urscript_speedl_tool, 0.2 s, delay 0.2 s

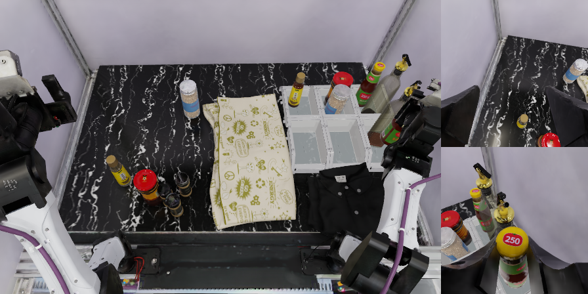R 499 658 511, 49 7 87, 87 1 -50, 32. L -372 491 409, -21 20 96, 98 -1 21, 86. Camera 953, -2 86 51, 100 2 0

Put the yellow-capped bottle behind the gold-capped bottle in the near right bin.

speedl(in_tool([-0.006, 0.000, 0.001, 0.00, 0.00, -0.03]), a=5) # right
rq_move(255) # right
speedl(in_tool([0.000, 0.000, 0.000, 0.00, 0.00, 0.00]), a=5) # left
rq_move(0) # left
